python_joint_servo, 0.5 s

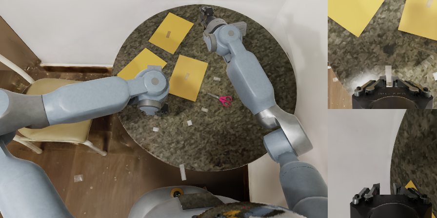R joints -14 76 -2 63 120 13 38, 821 -141 111, 86 11 -50, -50 -6 -86, 29. L joints -28 -55 75 -107 -161 22 -72, 410 71 52, 8 -2 -100, -14 -99 0, 12. Camera 115 62 913, 34 -3 -94, -7 -100 0
right.servo_j([-0.249, 1.326, -0.040, 1.091, 2.088, 0.234, 0.667])
right.gripper.move(0.029)
left.servo_j([-0.488, -0.956, 1.305, -1.870, -2.804, 0.380, -1.252])
left.gripper.move(0.012)

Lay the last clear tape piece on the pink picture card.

right.gripper.move(0.030)
left.servo_j([-0.471, -1.080, 1.239, -1.351, -2.865, 0.545, -1.235])
left.gripper.move(0.000)
